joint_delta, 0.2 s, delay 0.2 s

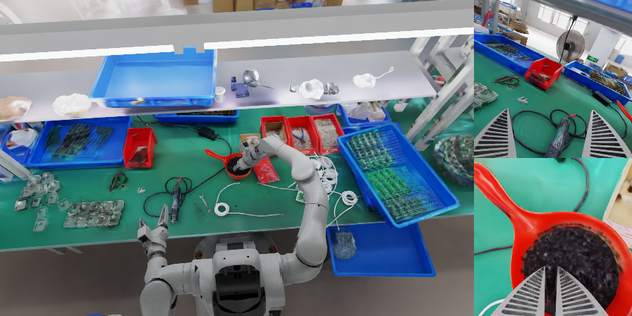R joints 20 -22 -118 -55 120 -45 5, 644 -44 69, 21 40 -89, 42 -86 -28, 14. L joints 145 2 -20 -162 -43 15 16, 346 362 231, 91 22 -36, 34 -89 30, 119. Camera -148 -3 1407, 54 -3 -84, -8 -100 -2

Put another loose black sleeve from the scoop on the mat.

R491513499520495503508502
